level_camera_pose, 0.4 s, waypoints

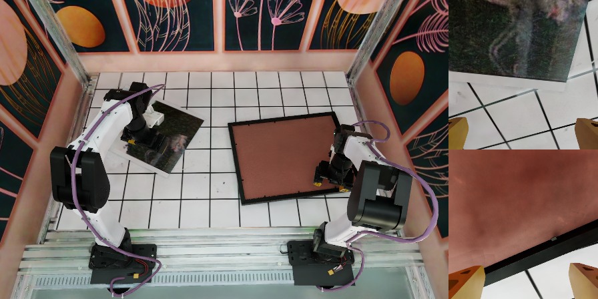R 362 908 382, 5 99 -12, 95 -8 -30, 63. L -252 823 488, 1 100 5, 93 1 -36, 78. Camera 948, 0 87 50, 100 0 0
R591727346505599488595492470063 L437706372501600505593501464078

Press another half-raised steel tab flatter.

R590729346504599484595491472062 L437706372501600505593501464080
